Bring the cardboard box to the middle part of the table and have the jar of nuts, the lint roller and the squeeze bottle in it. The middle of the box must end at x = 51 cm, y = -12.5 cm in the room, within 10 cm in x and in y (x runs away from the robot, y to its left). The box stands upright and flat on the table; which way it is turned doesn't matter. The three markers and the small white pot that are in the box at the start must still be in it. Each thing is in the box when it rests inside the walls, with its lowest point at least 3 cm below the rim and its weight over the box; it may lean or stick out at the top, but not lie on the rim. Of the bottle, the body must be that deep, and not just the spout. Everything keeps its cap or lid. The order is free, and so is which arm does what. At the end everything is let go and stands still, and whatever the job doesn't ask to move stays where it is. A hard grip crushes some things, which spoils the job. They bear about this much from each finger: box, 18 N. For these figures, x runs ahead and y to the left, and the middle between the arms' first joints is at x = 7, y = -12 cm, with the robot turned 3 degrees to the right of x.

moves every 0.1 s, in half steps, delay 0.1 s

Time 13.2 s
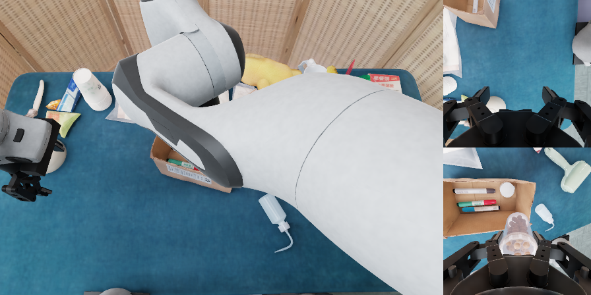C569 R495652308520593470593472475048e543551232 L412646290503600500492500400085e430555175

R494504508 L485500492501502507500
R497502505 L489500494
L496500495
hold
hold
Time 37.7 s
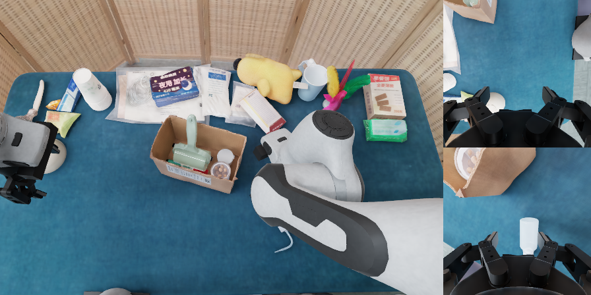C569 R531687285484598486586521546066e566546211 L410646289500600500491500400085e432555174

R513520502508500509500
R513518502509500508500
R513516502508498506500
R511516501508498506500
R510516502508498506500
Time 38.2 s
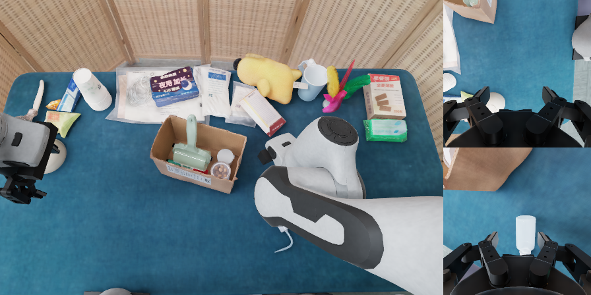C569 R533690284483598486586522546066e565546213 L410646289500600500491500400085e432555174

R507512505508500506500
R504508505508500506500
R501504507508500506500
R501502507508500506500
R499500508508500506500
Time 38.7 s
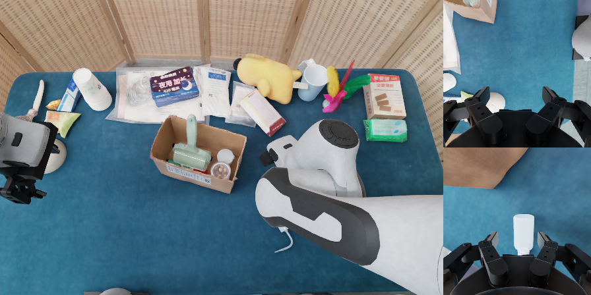C569 R534692284483598486586521546066e565546214 L410646289500600500491500400085e432555174

R498500507508500506500
R501500504505498506500
R501500502504498505500
hold
hold
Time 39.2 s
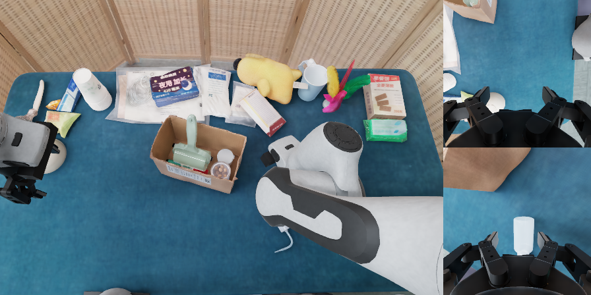C569 R534692285481597488585522547066e565546214 L410646289500600500491500400085e432555174

hold
hold
hold
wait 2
R496526498
R496556498
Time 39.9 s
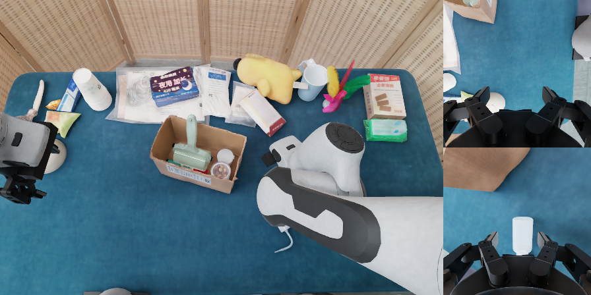C569 R534692285480597489585523547066e564547214 L410646289500600500491500400085e432555174

R497558497
R502572499498498494500
R501580502498496491500
R502568506499496493500
R504556510498496491500
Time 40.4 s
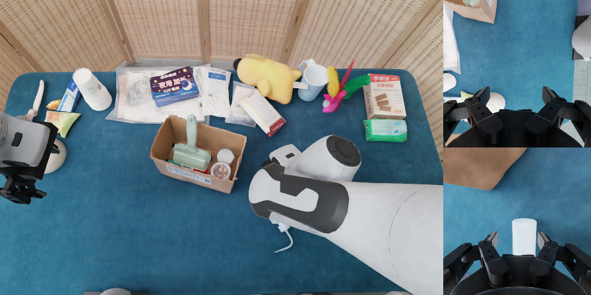C569 R533701283476597490585526546066e558547222 L410646289500600500491500400085e432555174

R503544516498496491500
R499534517499496493500
R496524517500496494460
R493518514500496494460
R494514511499496496460
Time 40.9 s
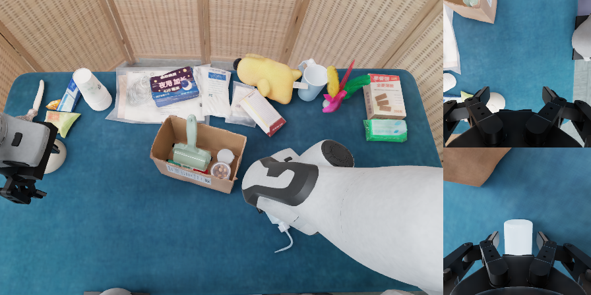C569 R535707283478597490585524546058e550549229 L410646289500600500491500400085e432555174

R491510511499496496460
R489510509499498496460
R491510508499498496460
R491510508499498496460
R491510508499498496460
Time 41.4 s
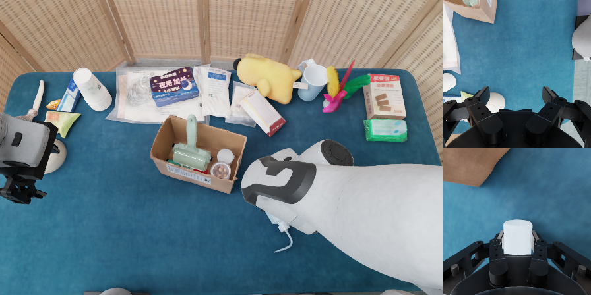C569 R535707283478597490585524547041e549549230 L410646289500600500491500400085e432555174

R491510508
R491510508
R491510508
R491510508
R488480508
R488450508499496496490
R473410505500490494490
R456380495502486499490
R439356487504480502490
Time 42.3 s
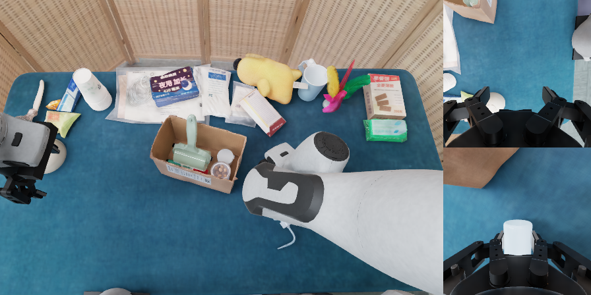C569 R534701285483598488583520552041e555548225 L410646289500600500491500400085e432555174

R430346484507476499490
R428344481509472498490
R428348481509468492490
R424358495509466489490
R418370510509464486490
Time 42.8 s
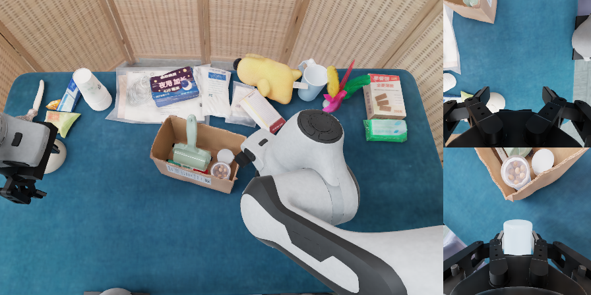C569 R520675284484598490571519568041e571547202 L410646289500600500491500400085e432555174

R417402527509466486490
R418432537507468486490
R422458544505470485490
R445480537501478483490
R446498547501478483490
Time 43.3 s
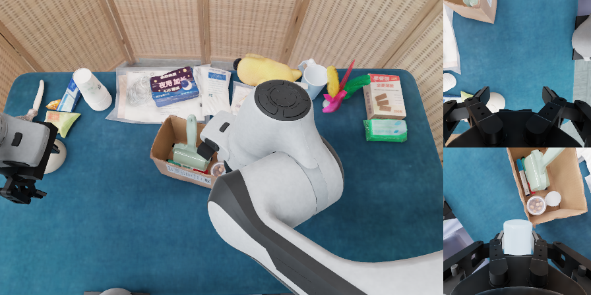C569 R504658288487599495555512582041e573548199 L410646289500600500491500400085e432555174

R442508555501476483490
R432512565503474485490
R442512555501478486490
R436516558502478487490
R430520563502478487490
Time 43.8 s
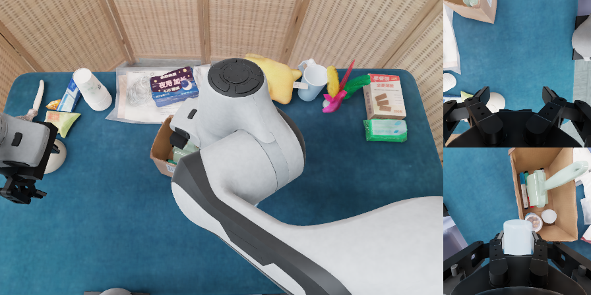C569 R494657295491600495544508589041e563546209 L410646289500600500491500400085e432555174

R421520568505476488490
R432518559504482489490
R429522559504482489490
R431522557503482492490
R432520556503482492490
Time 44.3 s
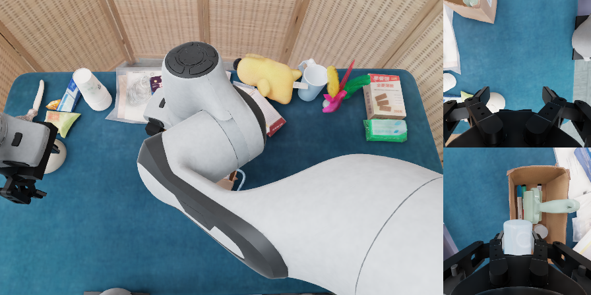C569 R484659304496600497533504594041e552547218 L410646289500600500491500400085e432555174

R437518549502484493490
R443516541502486493490
R451516535500488494490
R457514527500490494490
R463512521499492496490
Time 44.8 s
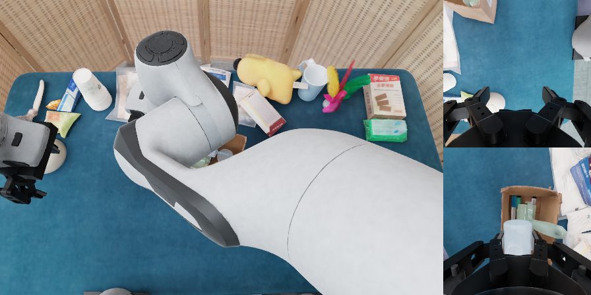C569 R477661312498600499525501597041e544549225 L410646289500600500491500400085e432555174

R465510517499494496490
R466510516499494496490
R468510515499494496490
R469510513499494496490
R474510509499496496490
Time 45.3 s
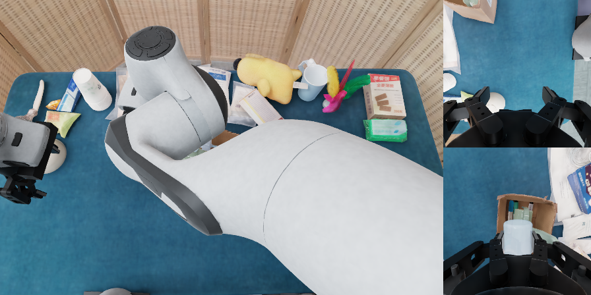C569 R473661315498600501521500598041e540550227 L410646289500600500491500400085e432555174

R477510507
R480510501
R482508500
R483508499
R484506500
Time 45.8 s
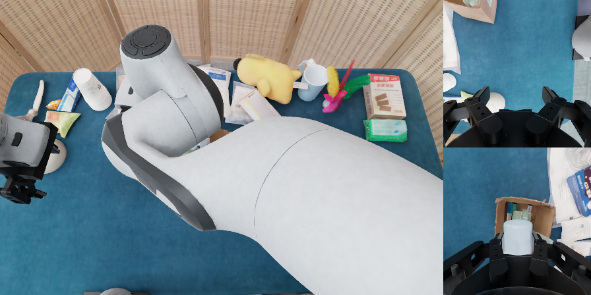C569 R472662316499600501520499598041e539551228 L410646289500600500491500400085e432555174

R486506499
R492506499
R497504500
hold
R503498500
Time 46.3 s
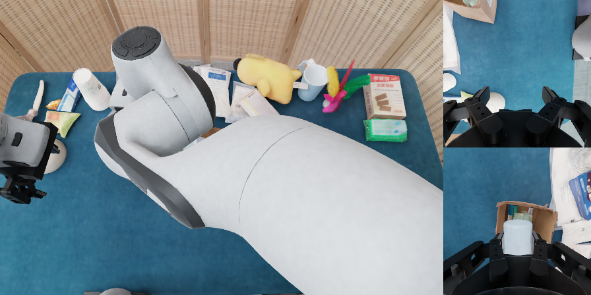C569 R470663316500600500518500598041e537551230 L410646289500600500491500400085e432555174

R504496499
R504496499
R504498499
hold
R500498497
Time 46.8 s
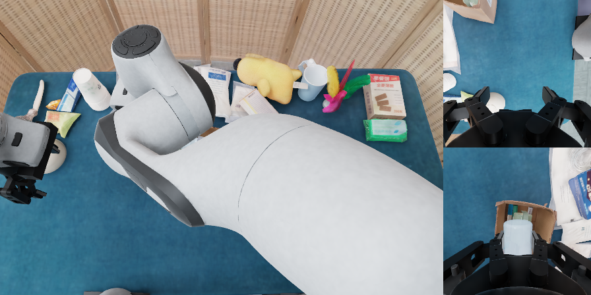C569 R470663316500600500519500598041e537551230 L410646289500600500491500400085e432555174

R500498497
R500498497
R500498497
R500498497
R500498497
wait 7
R500526500500498497490
R496550501498498494490
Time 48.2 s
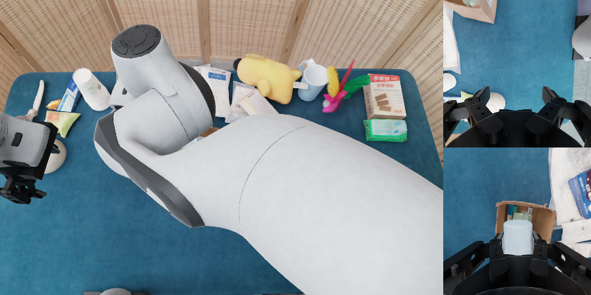C569 R470662316500600500520500598041e536552230 L410646289500600500491500400085e432555174

R491574505498496491490
R485594513499496490490
R483598517502496493490
R483594520503496495490
R484574522
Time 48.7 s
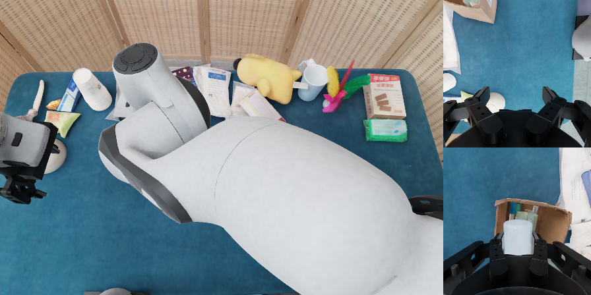C569 R470674314505600497519502598041e532554233 L410646289500600500491500400085e432555174

R487554519
R486540517
R486532517
R486526515504498502514
R486524515504498502513
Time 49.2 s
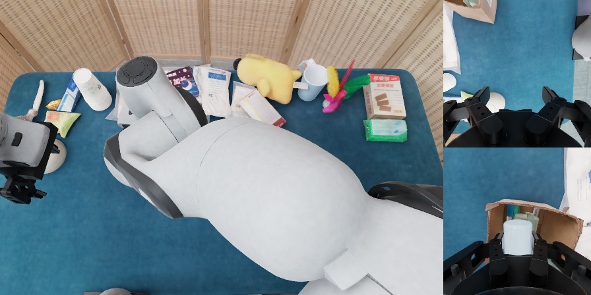C569 R470681315506600498518501598041e529556236 L410646289500600500491500400085e432555174

R488524513503498500513
R489522512501498502507
R489522512
R489522512
R489522509
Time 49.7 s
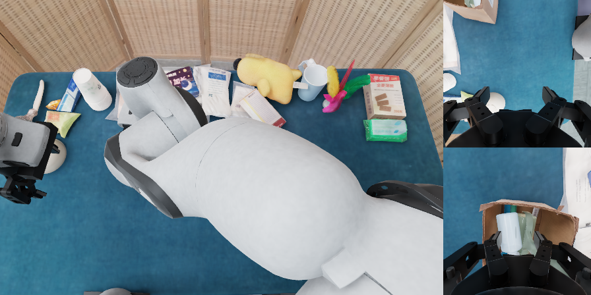C569 R470681316505600498518501598054e528557236 L410646289500600500491500400085e432555174

R491518508
R494512505
R497504503
R498498501
R500466500
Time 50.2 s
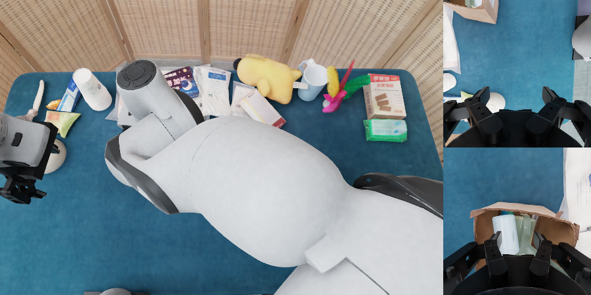C569 R468684317505600499518500598054e527558238 L410646289500600500491500400085e432555174

R500434500
R502396499
R510366496
R530344492502500499531
R548338488500500497531
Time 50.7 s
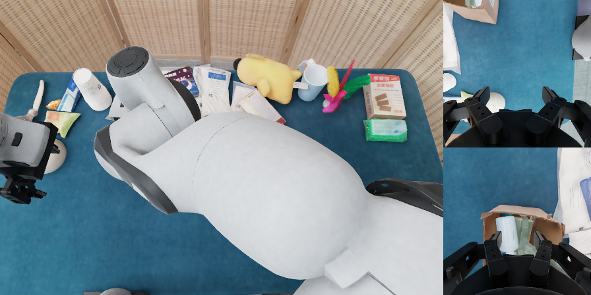C569 R466674318504600498517501598055e530556236 L410646289500600500491500400085e432555174

R572342480502500496528
R587348475502500496519
R586372474502500496510
R581394472
R563434475
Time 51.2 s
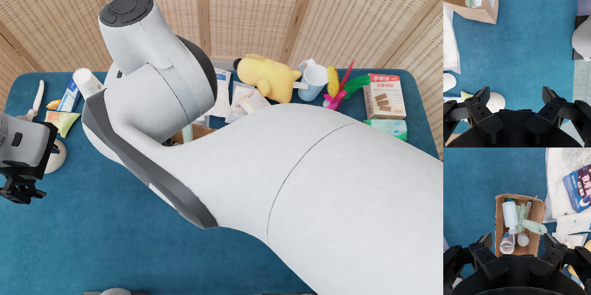C569 R473649317503600499518501598084e541550227 L410646289500600500491500400085e432555174

R550464478
R538484483500496494500
R532492485500496494500
R531492487500496494500
R531490489
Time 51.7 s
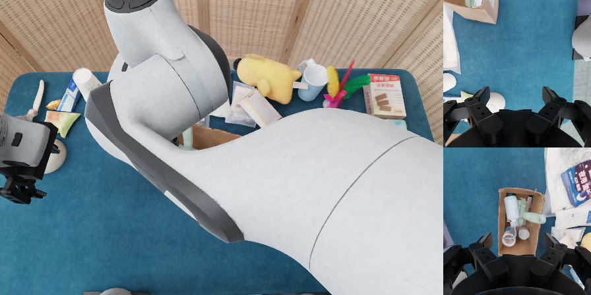C569 R477644315504600499519501598084e545548223 L410646289500600500491500400085e432555174

R525488489
R519488491
R512490495
R507496499
hold
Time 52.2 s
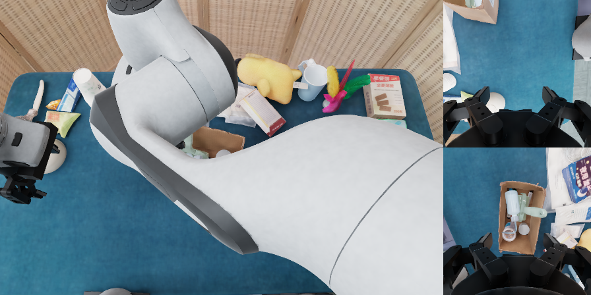C569 R480642313505600499517500599084e547548221 L410646289500600500491500400085e432555174

R500504503
R497504503
R495504504
R495502504
R495502504
R495502504
R495502504
R495502504
R495502504
R495502504
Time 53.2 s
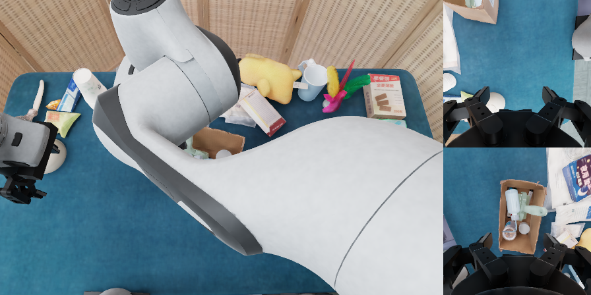C569 R481642313506600499517500599084e548547221 L410646289500600500491500400085e432555174

R495500504
R495498504
R495498504
R497498503
hold
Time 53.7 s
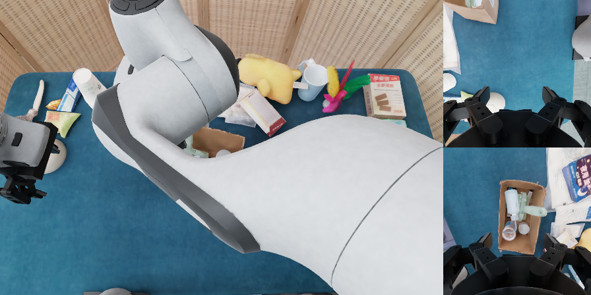C569 R481642314506600499517500598084e547548222 L410646289500600500491500400085e432555174

hold
hold
hold
hold
hold
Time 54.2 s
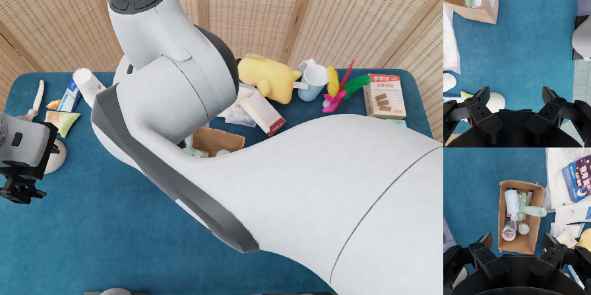C569 R481642314506600499517500599084e547548222 L410646289500600500491500400085e432555174

hold
hold
hold
hold
hold
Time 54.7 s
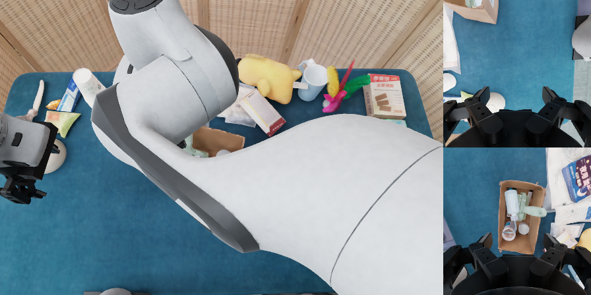C569 R481642314506600499517500599084e547548222 L410646289500600500491500400085e432555174

hold
hold
hold
hold
hold
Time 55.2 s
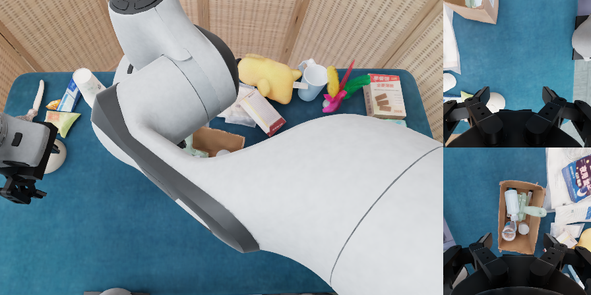C569 R481642314506600499517500599084e547548222 L410646289500600500491500400085e432555174

done
